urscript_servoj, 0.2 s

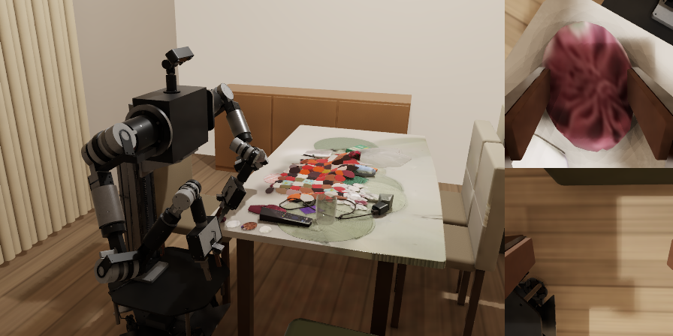R joints 122 -66 -86 -114 32 132 10, 394 -468 18, 21 2 -98, 0 -100 -2, 74. L joints -127 -116 163 -79 -57 96 57, 252 -113 22, -44 -28 -86, -54 84 0, 42. Camera 954 -1610 839, -33 88 -34, 94 35 0
servoj([2.1263, -1.1449, -1.5004, -1.9863, 0.5511, 2.3112, 0.1780]) # right
rq_move(0) # right
servoj([-2.2084, -2.0322, 2.8384, -1.3855, -1.0034, 1.6764, 0.9863]) # left
rq_move(110) # left

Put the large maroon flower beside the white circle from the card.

rq_move(115) # left
